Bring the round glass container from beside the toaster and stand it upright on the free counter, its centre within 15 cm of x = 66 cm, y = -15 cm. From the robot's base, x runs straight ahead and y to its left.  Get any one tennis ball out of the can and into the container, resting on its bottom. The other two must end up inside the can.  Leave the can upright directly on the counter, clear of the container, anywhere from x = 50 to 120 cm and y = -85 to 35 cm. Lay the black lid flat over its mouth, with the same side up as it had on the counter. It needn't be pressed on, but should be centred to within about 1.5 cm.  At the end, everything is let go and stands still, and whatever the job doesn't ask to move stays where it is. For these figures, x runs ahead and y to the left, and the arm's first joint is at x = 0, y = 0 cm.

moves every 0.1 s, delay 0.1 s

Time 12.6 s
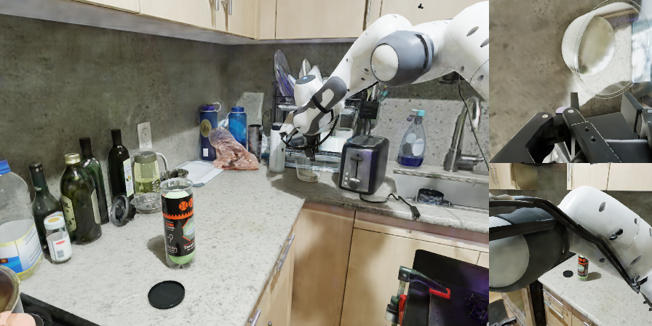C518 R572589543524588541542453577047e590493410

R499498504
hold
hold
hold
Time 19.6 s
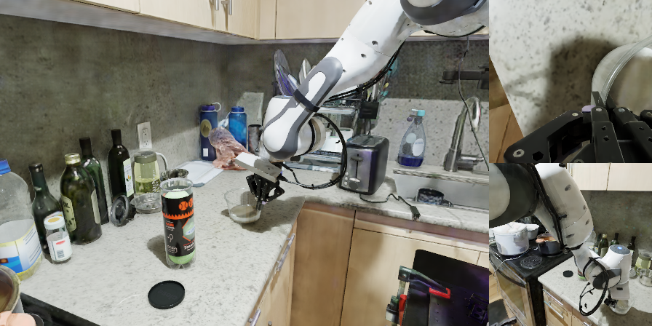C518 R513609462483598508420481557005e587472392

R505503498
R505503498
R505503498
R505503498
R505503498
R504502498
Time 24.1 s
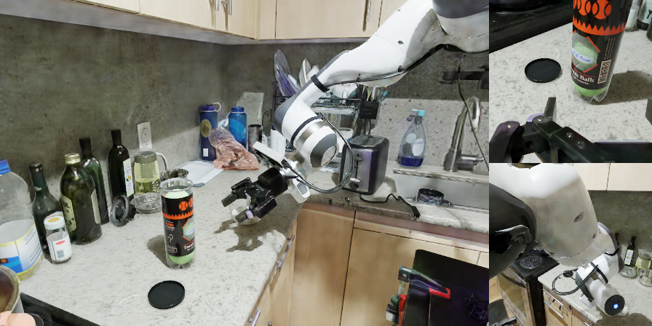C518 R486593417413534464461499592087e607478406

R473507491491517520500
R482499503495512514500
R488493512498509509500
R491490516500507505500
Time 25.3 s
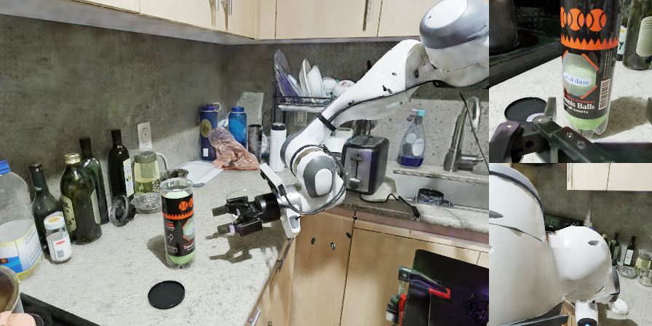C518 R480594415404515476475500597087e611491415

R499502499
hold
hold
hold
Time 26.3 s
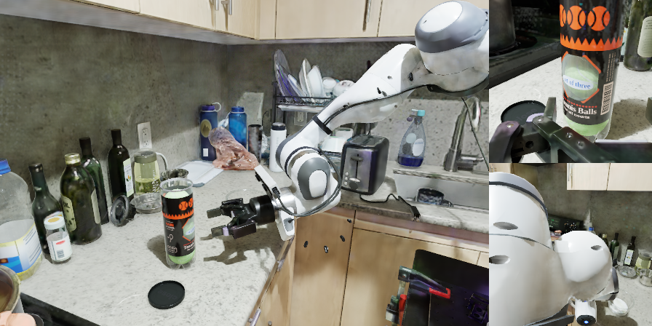C518 R473595413404515476476500597087e607494416

R455513488
R461511492
R466510494
R473508497
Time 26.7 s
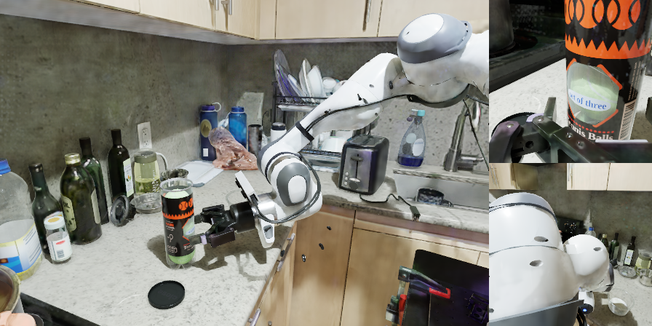C518 R461598409404515475475501597087e599500416

R478507498e480509496
R485506500e486505496
R491505501
R496506502
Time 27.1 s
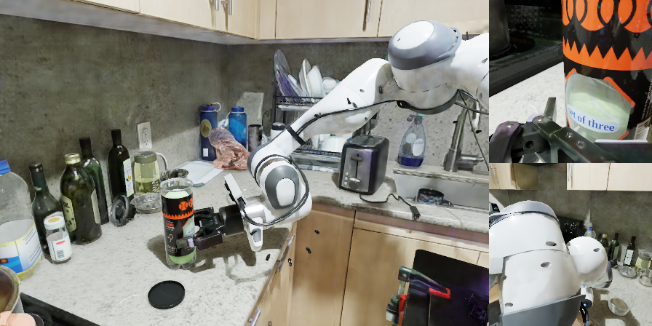C518 R456598408404514475475501597087e595502416

R499506502
R500506502
R500504500
R499502499
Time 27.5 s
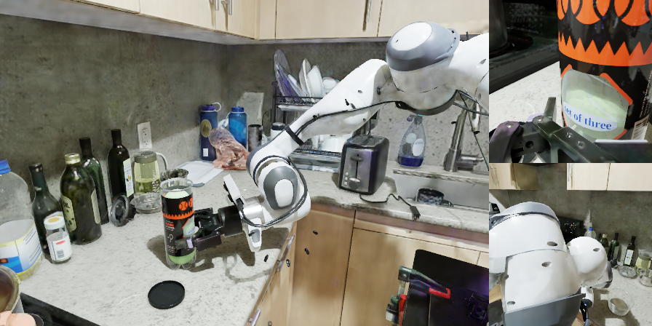C518 R456600408404515476476501597087e594503415

hold
hold
R501498500
R501498501
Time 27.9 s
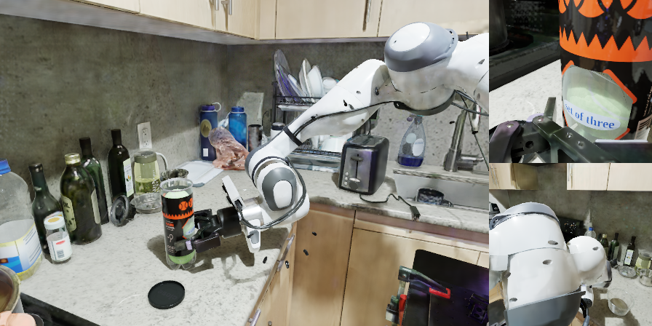C518 R455600408404516476475500597087e593503415

R501498501
R501498500
R501498500
R501498499
R501498499
R501497499500499499460
R501497499500499499460
R501497499500499499460
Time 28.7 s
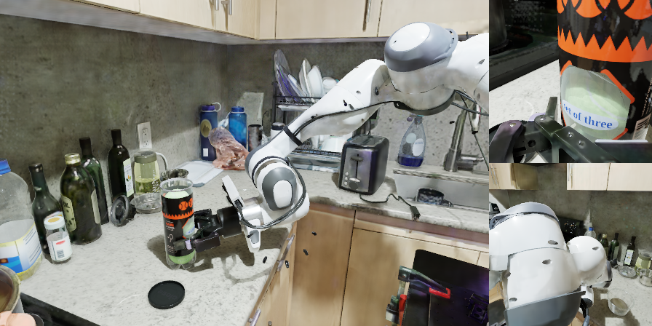C518 R455600409404516476476500597074e593503415

R502499498499499499460
R502487498499499499460
R503475499498499499460
R517466509488499497490
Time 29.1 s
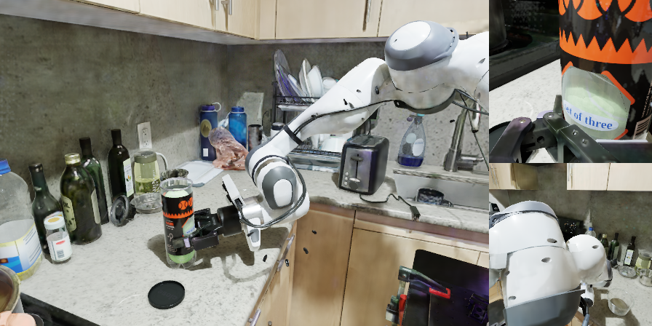C518 R456598409404516476476502597074e595499414

R531460519478499495490
R547464529469498493490
R558469534463498493490
R561477534460499492490
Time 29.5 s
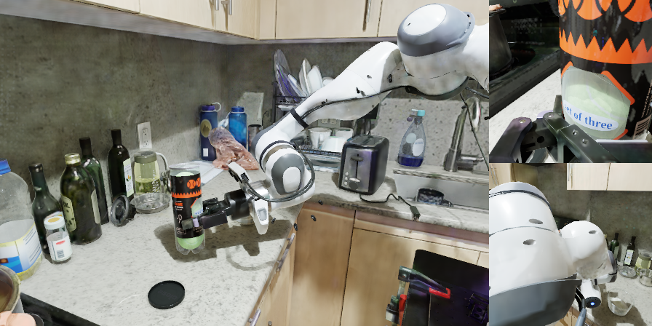C518 R464590417406516472477527593074e601493414

R561485531459498492490e536484500
R557492527458498492490
R553496525458497492490
R548500524459497492490
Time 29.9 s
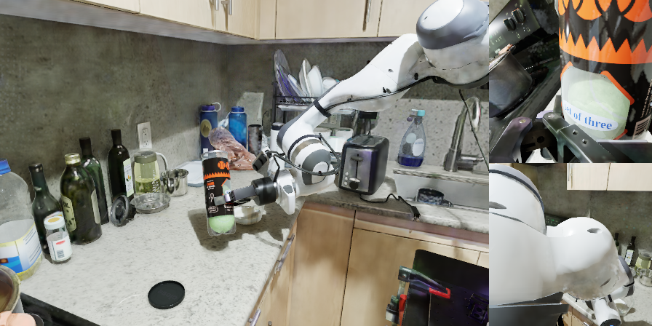C518 R482588429406512467482565574074e611490414

R546503525459497492490
R543505527460497492490
R541507529460497493490
R531506524467498496490
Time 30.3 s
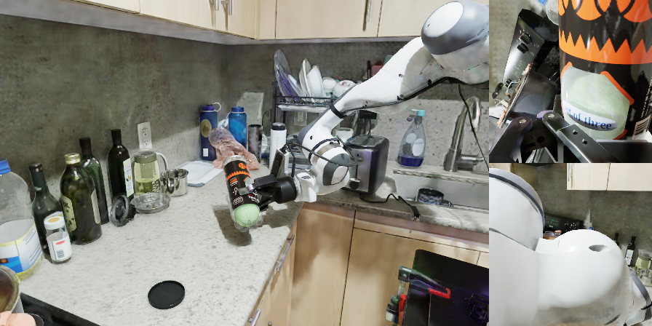C518 R498589437408508462491591540074e616491416

R521507519474498498490
R509506510484498501490
R501504503491497502490
R497502500496497503490
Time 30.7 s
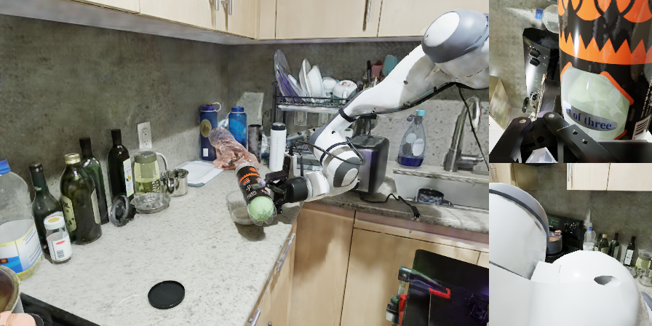C518 R504591442408504462496598521074e619493417

R497501499498497504490
R497501500499498504490
R497501500499498504490
R497502500500499504490
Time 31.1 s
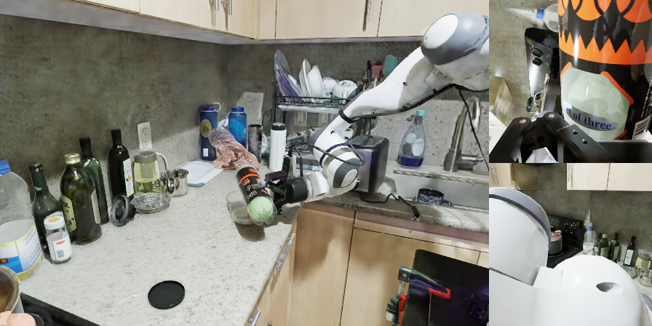C518 R504591442408503460495598519074e619495418

R497501501500499503490
hold
R500498501
R501497501
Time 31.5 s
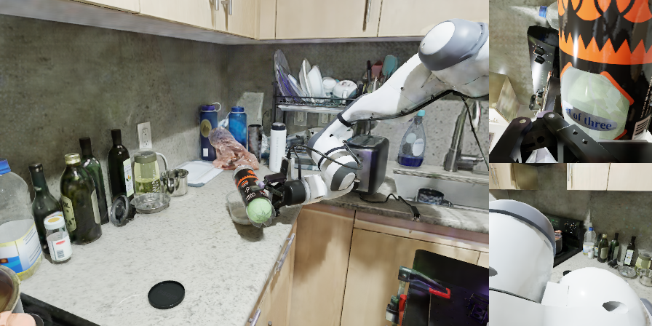C518 R502592442409500459492598519074e619497419

R502497500
R502498500
R502499498
R501500498
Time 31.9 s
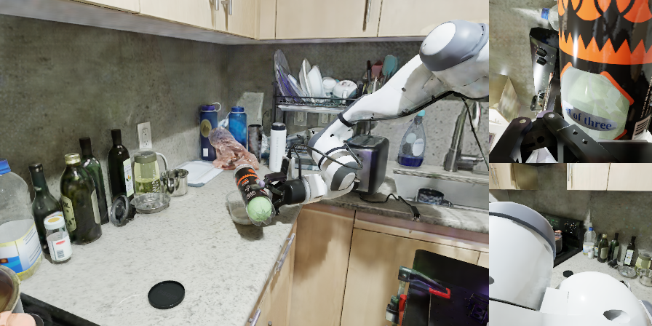C518 R503591442408500460491598519074e620498419

R501500497
R501500497
R501501497492500496490
R502502496484500492490
R502502497475500488490
R502501498471500486490
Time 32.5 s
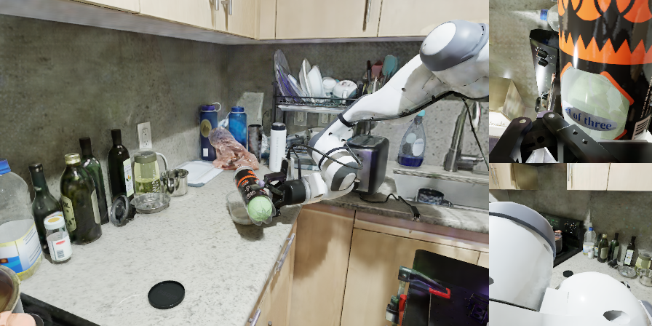C518 R503591442409500460496600507074e620498419

R502501500474500487490
R502501500478501489490
R501502500485501492490
R501501500491501495490
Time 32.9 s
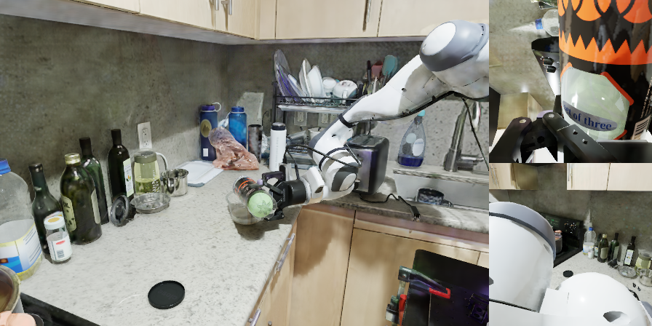C518 R503591441409499459506599484074e620498419

R500501501495501497490
R500502501497501497490
R500502502498501497490
R501503502499501497490
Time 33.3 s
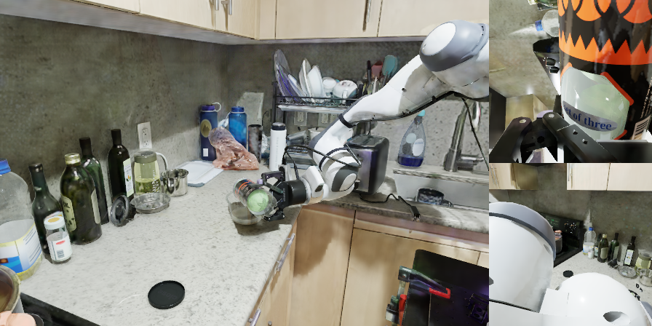C518 R503591441409499459507598481074e620498419

R501501500504501500490
R501500498509501502490
R503499492513501504490
R504498487514501505490
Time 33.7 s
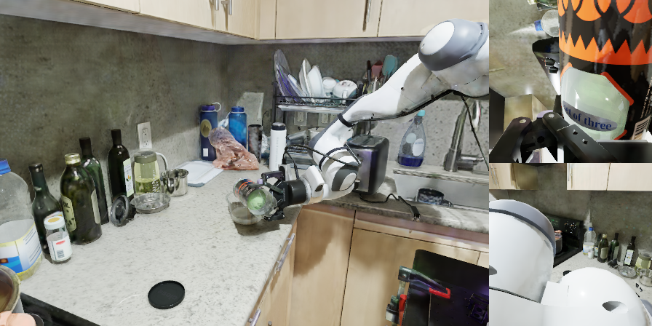C518 R503591441409499459506599485074e619497418

R505497483513501504490
R506497481511501503490
R507497481509502503490
R507497481508502502490
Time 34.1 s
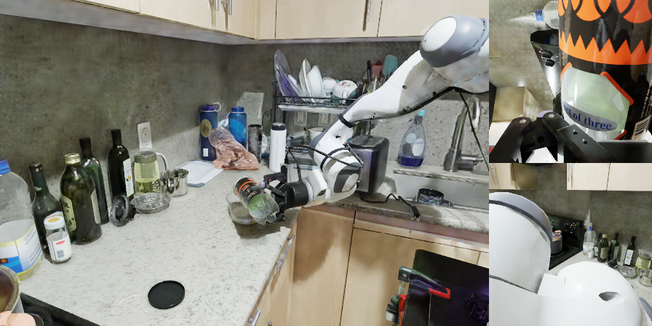C518 R504590435409499458502600494074e619494418

R507495482510502503490
R507494481513502504490
R502493486516502504490
R498493489518502504490
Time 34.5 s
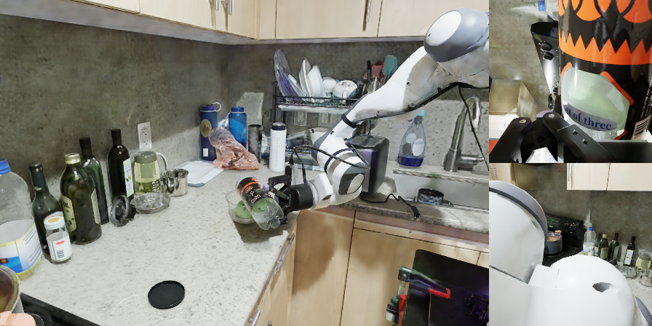C518 R506590430409499458498600502074e620491416

R491493491526502506490
R486493490533502508490
R483492489539502509490e494478487
R483492488542502509490e493477486
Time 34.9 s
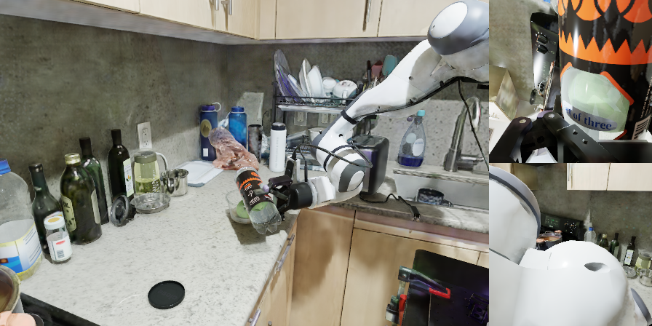C518 R503588428409502460490595529074e619488414

R483494487543502509490
R483495486544501509490
R482499485543501509490
R481502486543501509490
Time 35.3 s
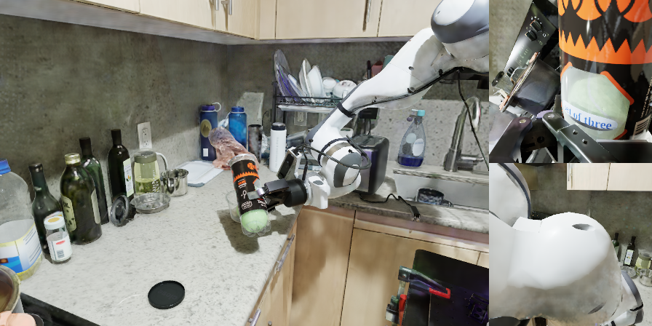C518 R498586425407508463481573565074e617484412

R479507486543501508490
R478512485543501508490
R476516484543501509490
R475519483543500509490
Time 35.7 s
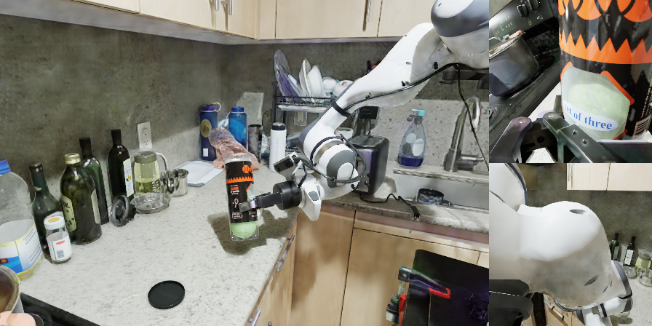C518 R492589421406514469476537590074e614482410

R477524486536500508490e485516508
R480529489530500507490
R486530494519501505490
R490530500511501503490
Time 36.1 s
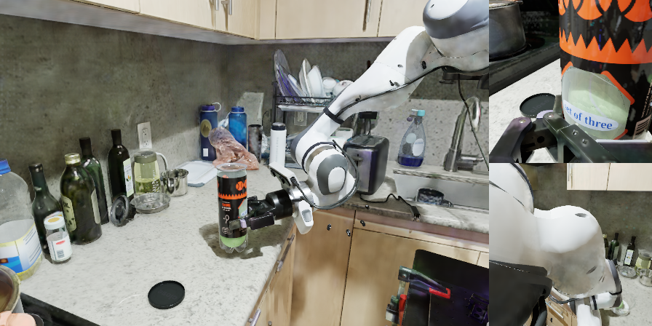C518 R487595415405516473473505596074e610484411

R492522505505502501490
R492515508503502501490
R492509507
R492506506
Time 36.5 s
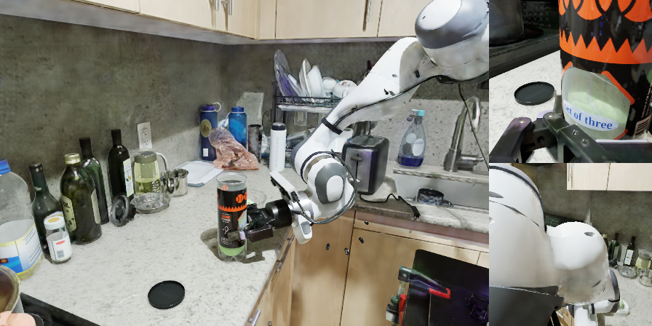C518 R487599416405515474474502597074e609488413

R493505504
R493505503
R493504502
R494503501
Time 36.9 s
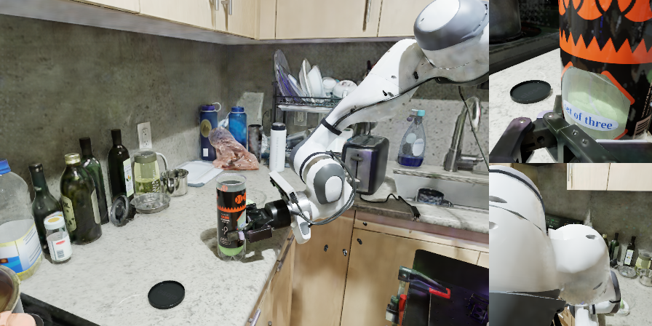C518 R486600417405516475474500597074e608489414

R496501500
hold
hold
R502501500
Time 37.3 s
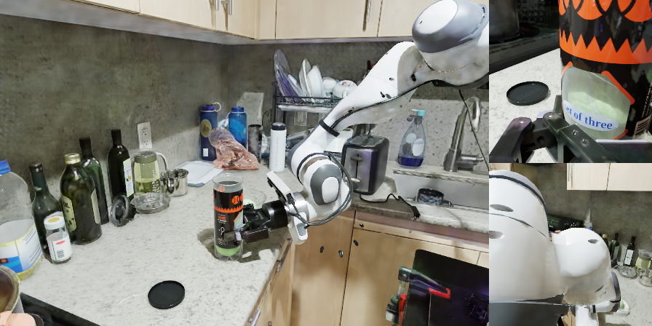C518 R485600417404516475475500597074e608490414

R502501500
R502501500
R502501500
R502501500
R502501500
R502501500
R502501500
R502501500500500499514
R502501500500500499513
R502501500500500499513
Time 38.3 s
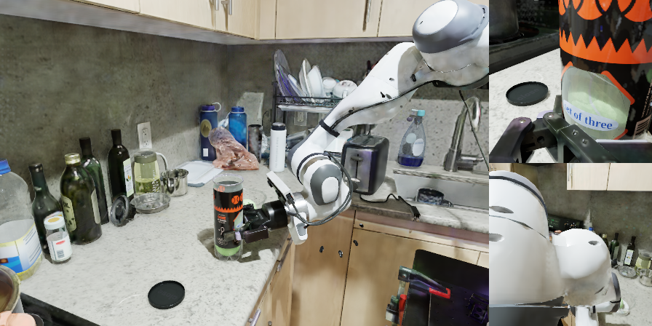C518 R485600417404516475475500597079e609491414

R501499499500500500508
R510492501
R519487503
R539476508
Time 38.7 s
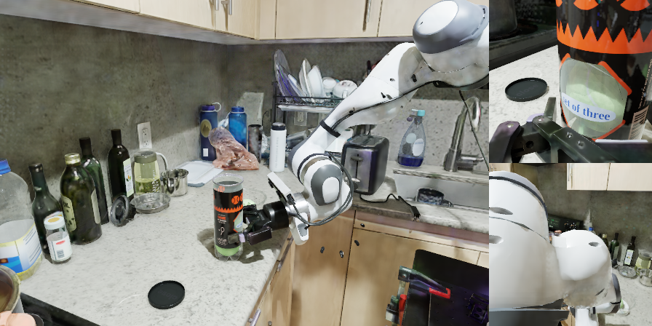C518 R487601418404517476476501597087e611489414

R556465511
R569455510502496501500
R576450507502494501500
R563456486509482499500
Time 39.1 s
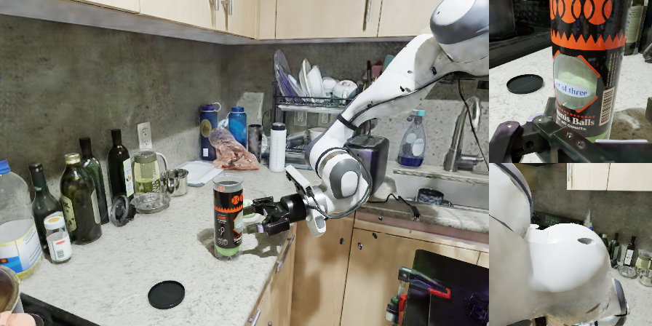C518 R503594424404516478477498597087e619483411

R548464465517471497500
R532473449523463495500e480452456
R521477442526459494500e470455455
R519480441529457493500
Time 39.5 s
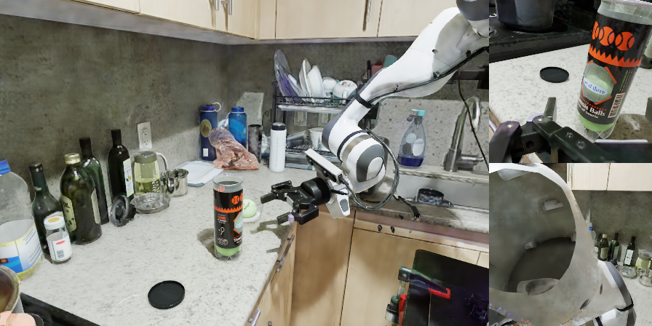C518 R515587414416526452447477581087e620470401

R520481442530456494500
R521482444531457494500
R521482446531457495500
R510483446532458496500
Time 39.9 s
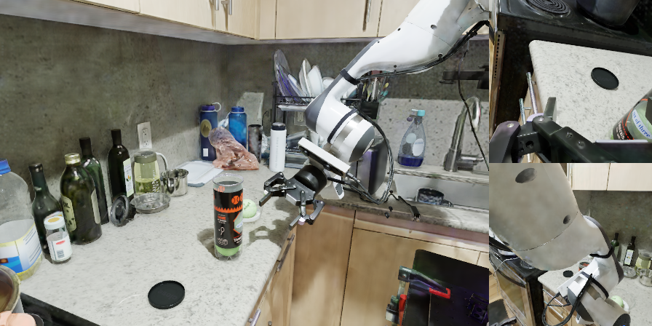C518 R517584401438544435421461548087e613463391

R500484445532458496500
R483486445533458497500
R469490446534458498500
R458492449535458500500
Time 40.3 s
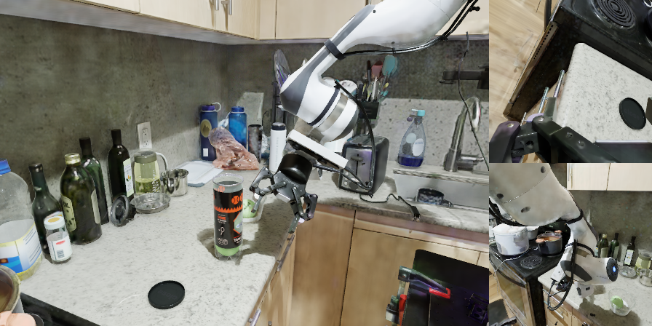C518 R512581384467565432411455499087e606456379

R451491452534459501500
R445497463533461501500
R442504473533462502500
R437522493531464503500
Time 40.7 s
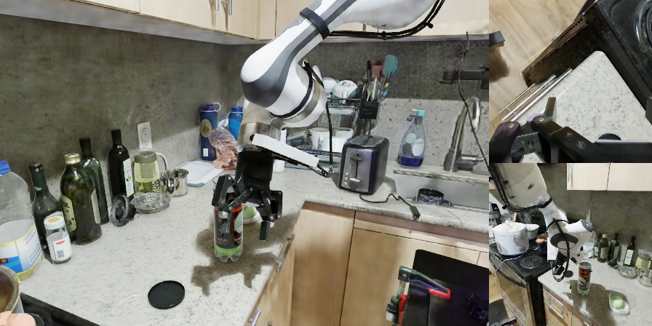C518 R495580368494589455427465441087e594457373

R433539508528465503500
R433555524525468503500
R433566534522470503500
R435569537521472503500
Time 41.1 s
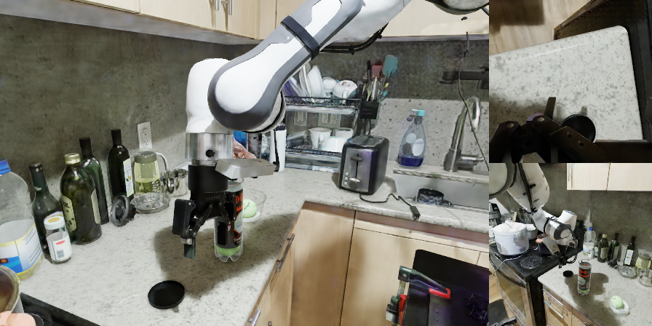C518 R480590371500597478451481415087e582465375

R436566537521474503500
R447550530518479502500
R457535523514483501500
R471518518510489501500
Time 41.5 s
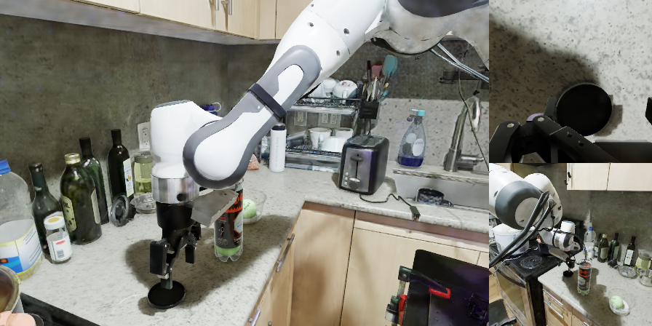C518 R466608378501600494472494404087e568479379

R482506516507494500500
R490499514506496500500
R494497513505497500500
R496497511505498499500
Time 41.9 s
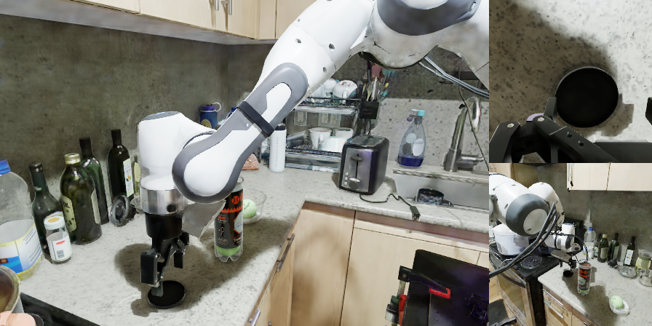C518 R462610379500600496475496403087e564483379

R497498510505498499500
R498499507504498499500
R500499504502499498500
R501500502
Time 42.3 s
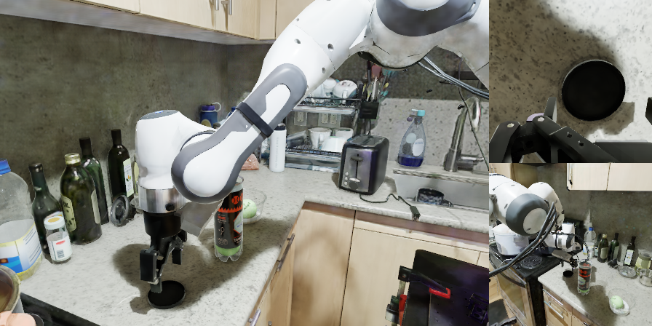C518 R461610381499600499477499403087e564483378

R501500501
R501500501
hold
hold
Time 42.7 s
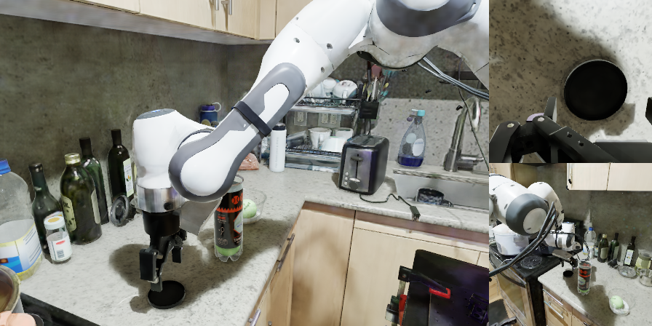C518 R461610382501600500477500403087e563483378

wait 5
R499506499
R498513499
R497519499
R496524500
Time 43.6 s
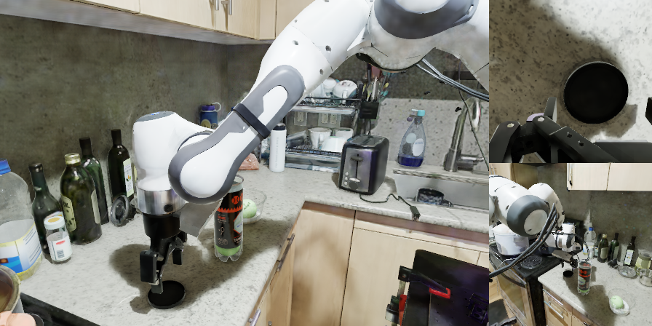C518 R462612381502600499477500403087e562485378

R495524500
R494523500
R493519500501500503500
R492516500501500503500
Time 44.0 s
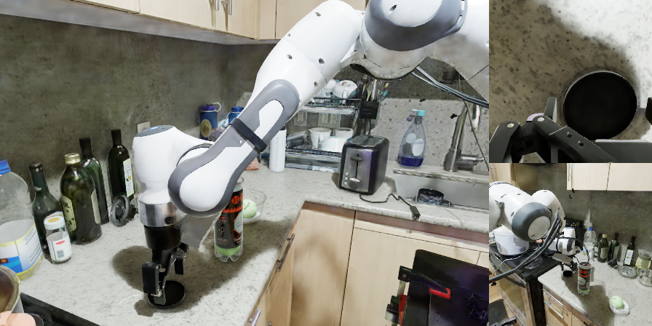C518 R462619381504600499478500403087e560488379

R493512500501501504500
R493509500501501504500
R493505500501501503500
R494503500501501503500
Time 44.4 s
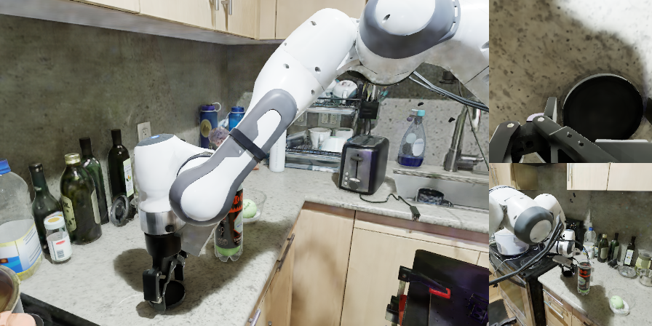C518 R462622381503600499478500402087e559490379

R494502500501501503500
R494501500501501503500
R494501500501501503500
R496501500
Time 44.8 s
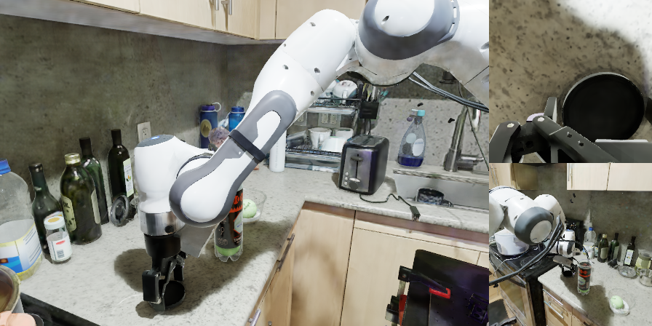C518 R461622381502600499478500402087e559491379

R498501500
R499501500
hold
hold
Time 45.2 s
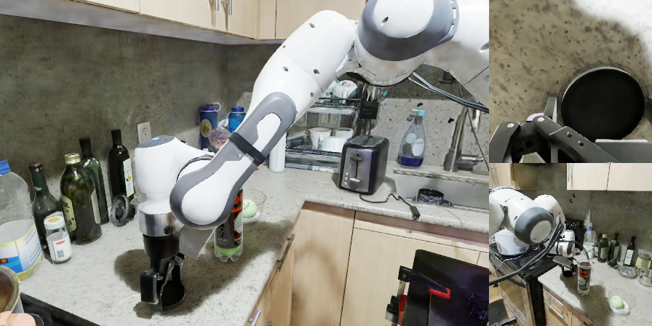C518 R460622382501600500477500403087e559491379

hold
hold
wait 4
R502499499500500500460
R502499499500500500460
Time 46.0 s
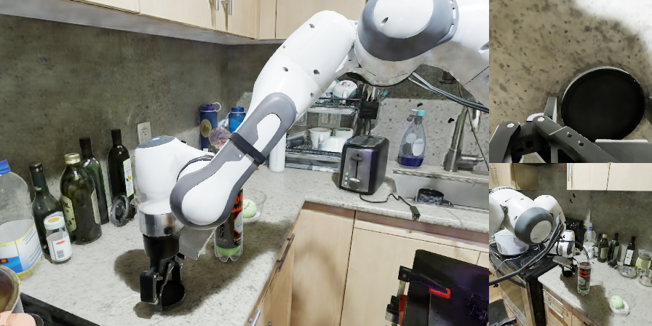C518 R460622382501600500477500403085e559491379

R502499499500500500460
R502499499500500500460
R501487499500500500460
R501475499500500500460
